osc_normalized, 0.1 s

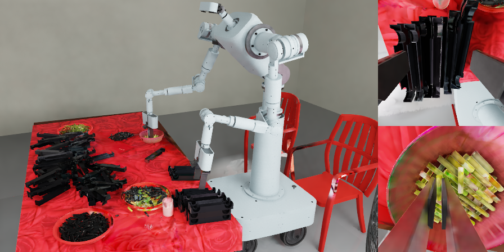R 373 -583 36, 0 0 -100, 27 -96 0, 6. L 374 327 160, 14 -2 -99, -14 -99 0, 88. Camera 927 1671 964, -33 -88 -34, -94 35 0

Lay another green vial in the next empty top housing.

[-0.001, 0.080, 0.152, 0.002, 0.017, -0.026, 0.94, 0.000, 0.000, 0.000, 0.000, 0.000, 0.000, -0.98]
